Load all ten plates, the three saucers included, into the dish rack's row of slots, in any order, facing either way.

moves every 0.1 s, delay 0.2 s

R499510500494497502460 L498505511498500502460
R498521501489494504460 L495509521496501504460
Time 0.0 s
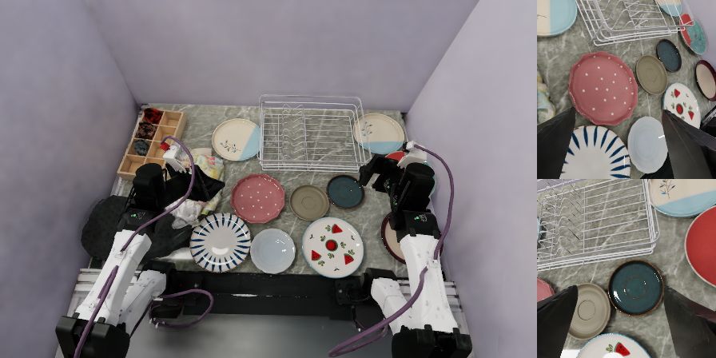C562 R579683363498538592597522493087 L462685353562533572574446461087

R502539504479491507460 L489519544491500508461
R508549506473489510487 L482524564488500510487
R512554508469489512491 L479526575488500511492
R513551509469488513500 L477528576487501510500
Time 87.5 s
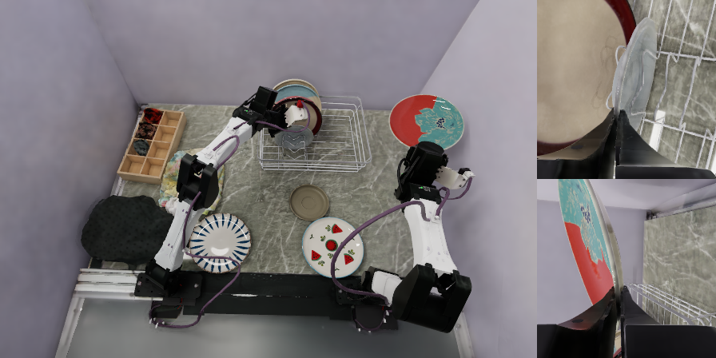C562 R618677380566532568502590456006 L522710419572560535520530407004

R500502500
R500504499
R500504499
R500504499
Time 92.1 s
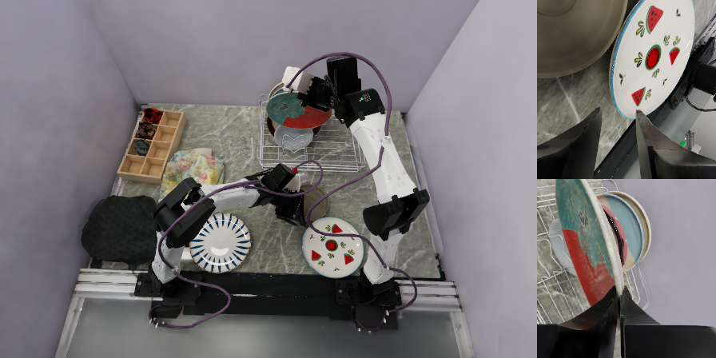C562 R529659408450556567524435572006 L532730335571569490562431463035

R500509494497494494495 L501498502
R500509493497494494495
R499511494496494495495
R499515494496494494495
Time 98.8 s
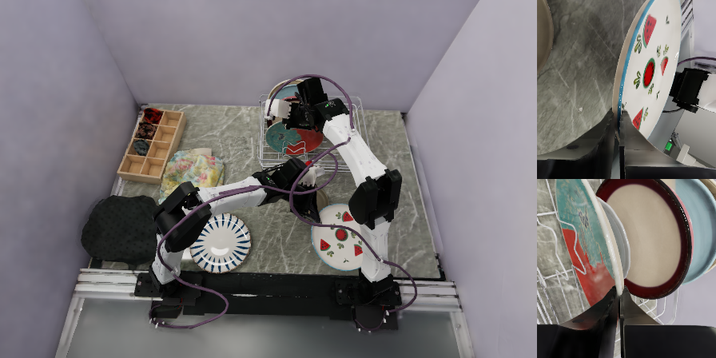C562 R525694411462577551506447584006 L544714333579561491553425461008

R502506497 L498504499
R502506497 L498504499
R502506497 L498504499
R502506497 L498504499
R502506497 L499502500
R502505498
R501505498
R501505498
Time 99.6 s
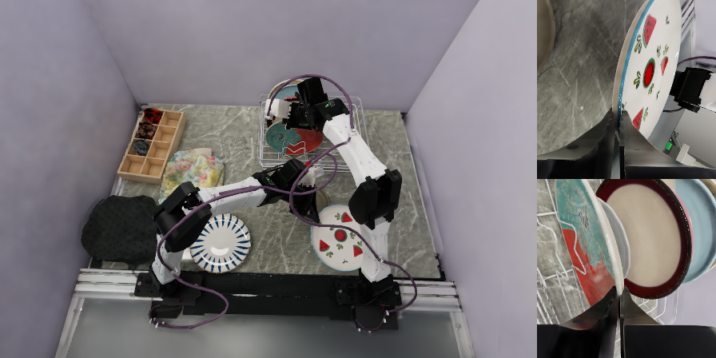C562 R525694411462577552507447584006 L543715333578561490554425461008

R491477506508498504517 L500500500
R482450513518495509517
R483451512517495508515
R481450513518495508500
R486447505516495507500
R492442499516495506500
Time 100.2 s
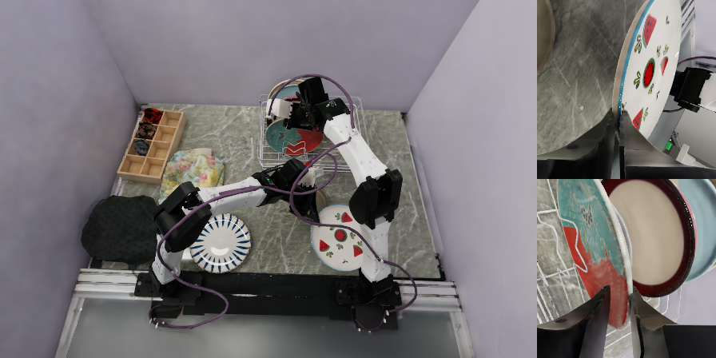C562 R526694411462577551508448585022 L543715333578561490554425461008

R497435491515495507500
R502430483514494507500
R510421476513499511514
R515418471511504515514
R526419470511513521511
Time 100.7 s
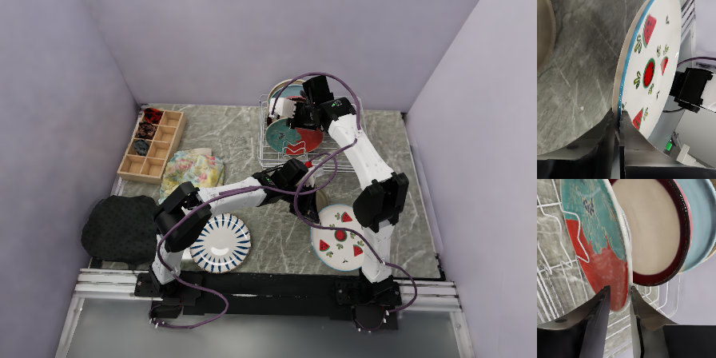C562 R530687406462577552509447585025 L543715333578561491554425461008

R535421471512521526500
R542431470511525528500 L494498505506502503493
R543436473512526529500 L488496510511504506493
R542440475513526528500 L481481523522506509493
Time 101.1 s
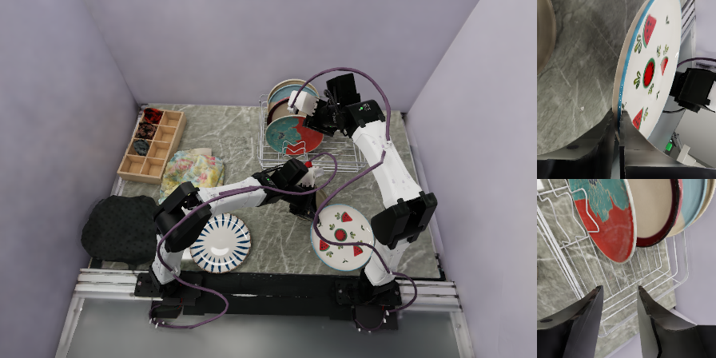C562 R544675393464573558535453581036 L543715333578562491554426460008

R540445476513526528500 L477464537531507510493
R540448476514525526500 L475447549538507509493
R540450475514525525500 L473438556541506508493
R537454477514522521500 L470438557542506510493
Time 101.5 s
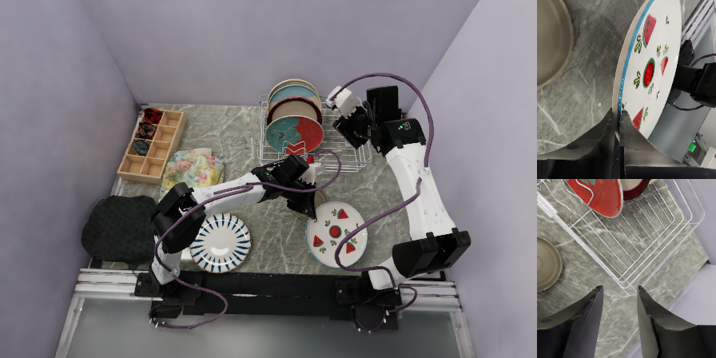C562 R562669381472568568569465563036 L539708340574567501555440441008

R533457479514519518500 L468443555541506512493
R521460490515512512500 L469452553539506515493
R512462501516506506500 L470457552538506516493
R500465509516500502500 L472463554536506517493
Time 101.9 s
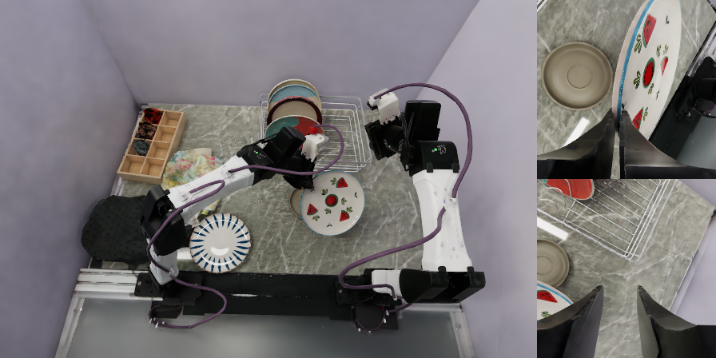C562 R577664371483563576589476539036 L535686356574564523551470419008

R495468512515497500500 L476468557536506518493
R493468512515496499500 L478467559536506518493
R493468512515495499500 L480469561537505518493
R493468512516495499500 L480472561537505519493
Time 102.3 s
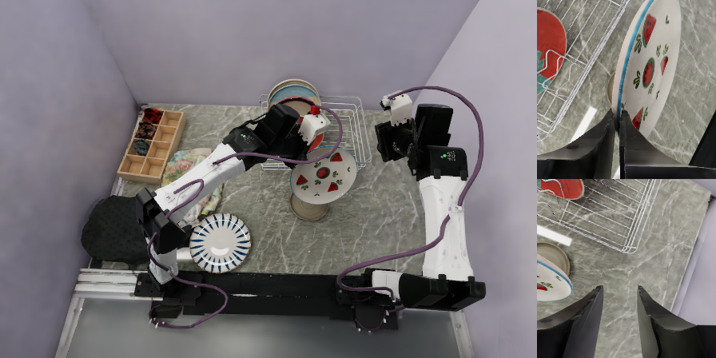C562 R578663370485562577591478535036 L529668368572557539545504411008

R493468512515495499500 L479472561537505519493
R493468512515496499500 L481475563538505520493
R494470512515496499500 L483479566539504520493
R496472511513497498500 L485506562531504523493
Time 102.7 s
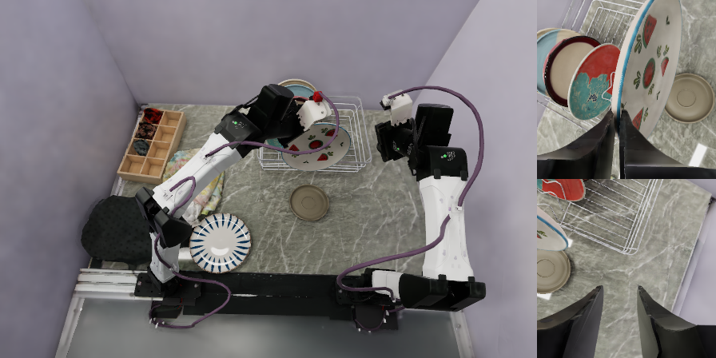C562 R578662370484561578591478536036 L525655381570550551536537414008

R497477509511498499500 L488529558524503525493
R498484507507499499500 L494518543519502517493
R498492505504499499500 L498501529516502510493
R498498503 L501493521513500504493
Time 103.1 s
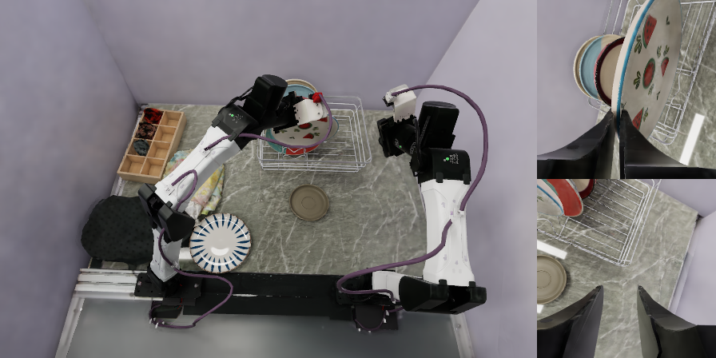C562 R578656373483552583590473535036 L521657392565550557521560423008

L502489519511499501493
R500503500 L502489519510498500493
R501503500 L501490518509498500493
R501503500 L501491518509498500493
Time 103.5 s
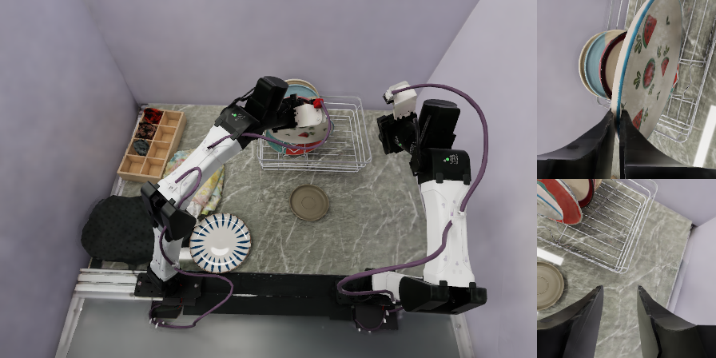C562 R577654374482551584589472535036 L521658392565550557517563424008

R501503500 L501490518509498500493
R501503500 L501491517508498500493
R501503500 L501494515507497500493
R501503500 L500497512504497500493
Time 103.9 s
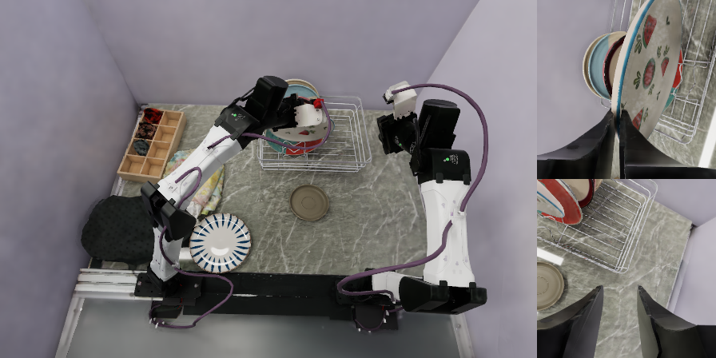C562 R577654374482551584589472535036 L521656393566548558517566427008

R501503500 L499502508
R501503500 L498503504
R501503500 L499502501
R501503500
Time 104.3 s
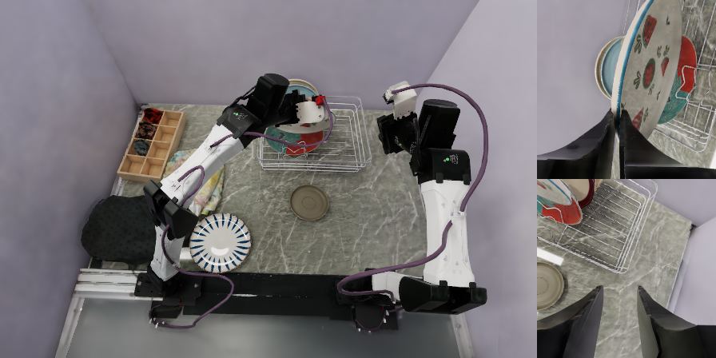C562 R577654374482551584589472535036 L522655397565545561518569430008

R501503500 L500499497
R501502499 L500500497
L500502497
L500502497
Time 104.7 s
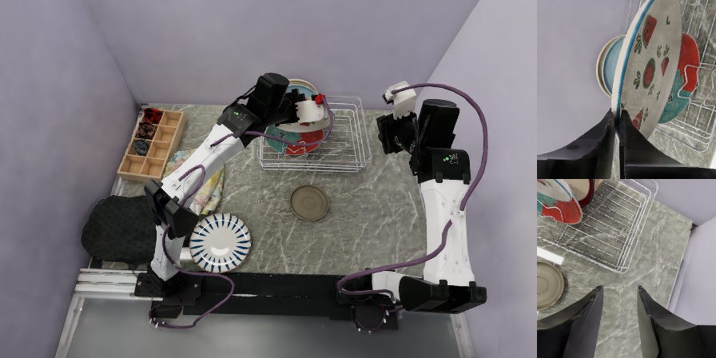C562 R577655374482551584589472535036 L521655397564545562519569431008

L500502497
L500502498
L500502498
L500502498
L499502498
L499502498
L500501498
L500502498
L500501498
hold
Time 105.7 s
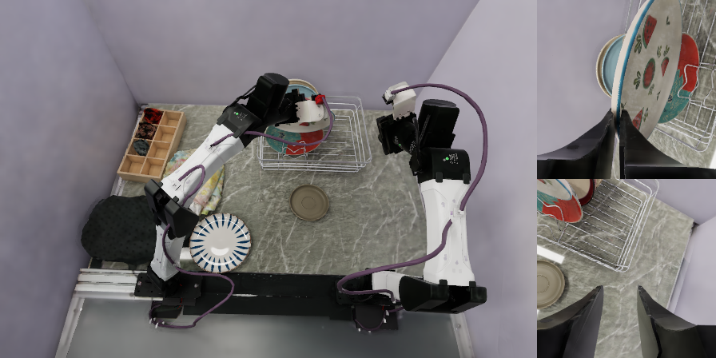C562 R577655373482552584589473536036 L521655397564545562519569430008

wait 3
L503513503499501502493
L506527507497502505493
L508537510496502507493
L510545512495502508493
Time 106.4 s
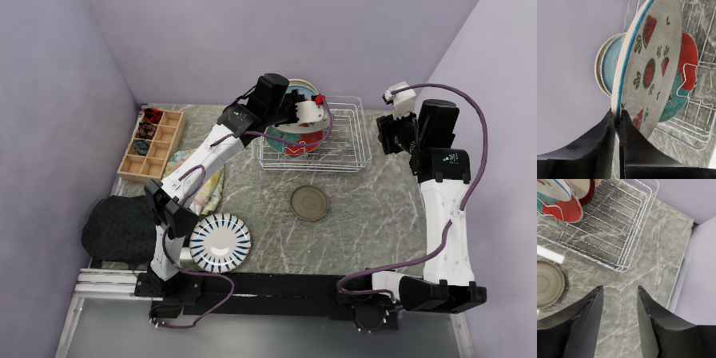C562 R577655373482552584589473536036 L521656397564546562518569430008

L510549513494502508493
L509548511494502508493
L508543509494501507493
L506538507495501506493
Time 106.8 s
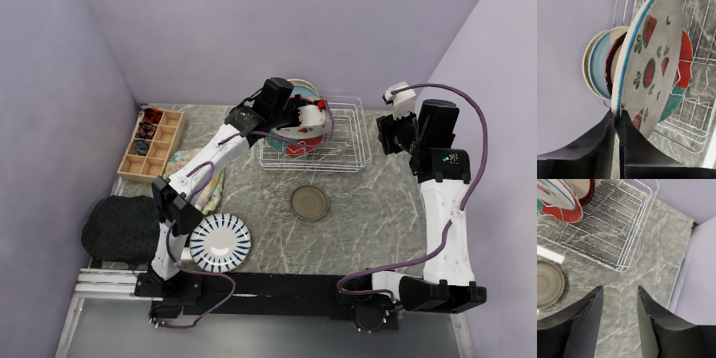C562 R577655373482552584589473536036 L523666400561552559514566427008

L507535508496501505493
L507532509497501505493
L503522502500499501493
L500512496502497497493
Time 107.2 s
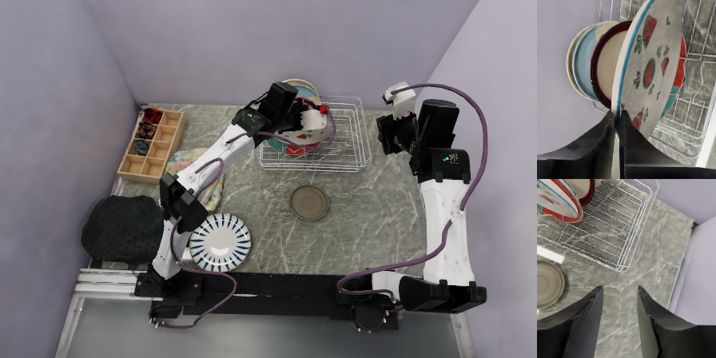C562 R577655373482552584589473536036 L524673401560556557512564424008

L496514490502496497493
L492505485502496497493
L495499493499499495493
L499502499495501495493
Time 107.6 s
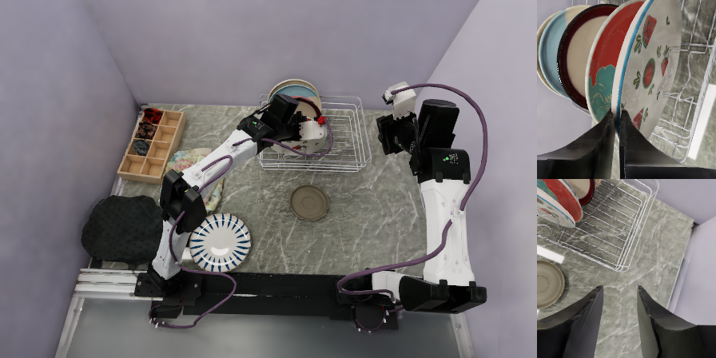C562 R577655373482552584589473536036 L522687400555562556512561422008

L502504501493502496493
L503511500490503497493
L503519501487503498493
L501528502484503500493
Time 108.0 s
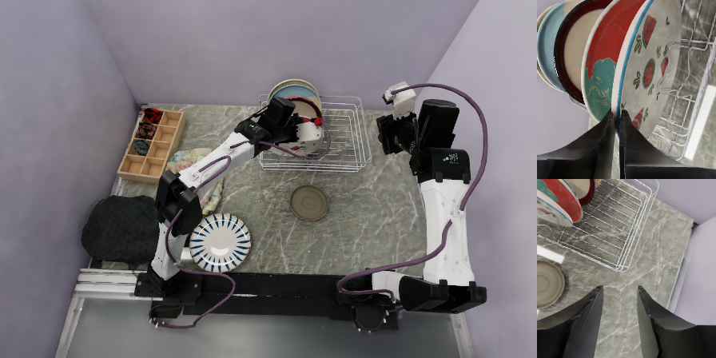C562 R577655373482552584589473536036 L521685400556560557515560422008

L499534503482502501493
L498531499484502502493
L497528498485502502493
L497523498486502501493
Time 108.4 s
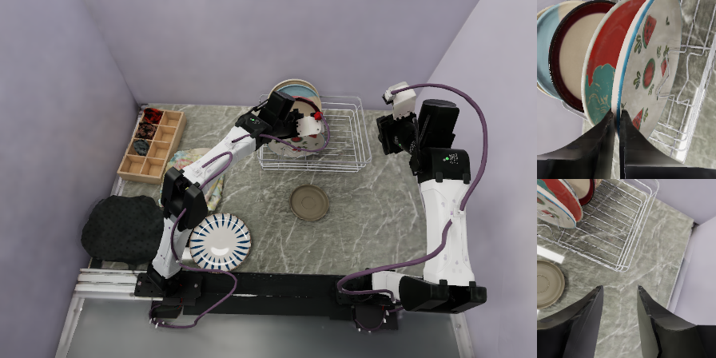C562 R577655373482552584589473536036 L522689403558564551514553417008

L498521498486502500493
L498521496487502500493
L500517497490502501493
L501512500493502501493
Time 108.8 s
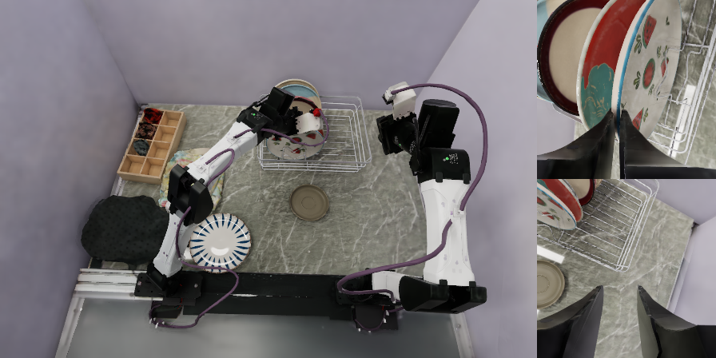C562 R577655373482552584589473536036 L522691405558566548514549414008

L501511499494502501493
L500512498494502501493
L498513496494501501493
L498513496494501501493
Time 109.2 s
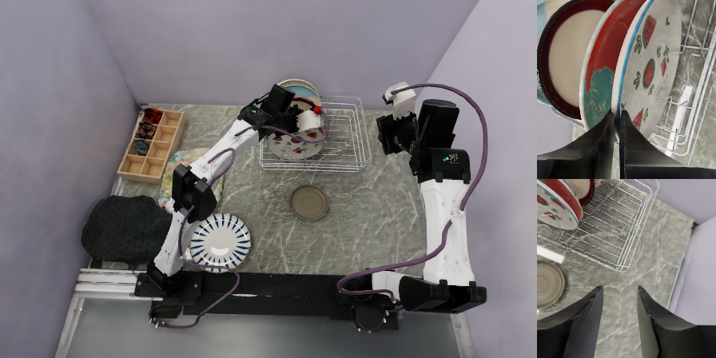C562 R577655373482552584589473536036 L523691406558567546514548413008

L498513497495501501493
L498513497495501501493
L498512497495501501493
L499512497495501501493
L500509496496501501493
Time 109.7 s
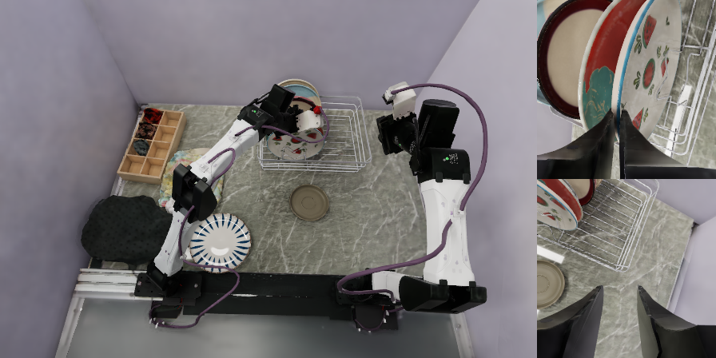C562 R577655373482552584589473536036 L522692406558568546514547413008

L500505495497501501493
L500503495
L500503495
L500503495
